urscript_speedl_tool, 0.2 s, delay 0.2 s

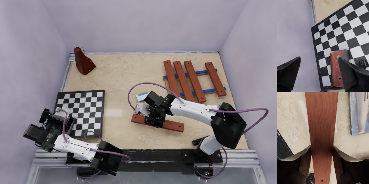R 75 892 330, -29 95 5, 22 2 97, 46. L -442 806 337, -8 37 93, 82 55 -15, 86. Camera 963, -3 86 51, 100 3 0

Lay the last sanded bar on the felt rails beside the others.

speedl(in_tool([-0.102, 0.229, -0.099, -0.19, 0.08, 0.42]), a=5) # right
rq_move(251) # right
speedl(in_tool([-0.001, 0.001, -0.003, 0.00, -0.02, -0.02]), a=5) # left
rq_move(0) # left
